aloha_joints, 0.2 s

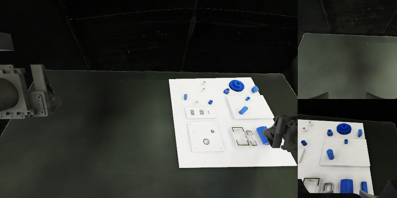R joints -37 82 39 0 -27 -27, 315 -411 68, 80 -2 -60, 2 -100 6, 51. L joints 1 71 72 -42 1 0, 330 253 234, 74 0 -67, 1 -100 1, 73. Camera 136 -12 539, 56 1 -83, 0 -100 -2
[0.015, 1.241, 1.250, -0.741, 0.013, -0.003, 0.98, -0.643, 1.430, 0.683, -0.002, -0.480, -0.478, 0.70]

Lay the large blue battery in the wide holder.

[0.015, 1.241, 1.250, -0.741, 0.013, -0.003, 0.98, -0.649, 1.448, 0.682, -0.005, -0.486, -0.482, 0.70]
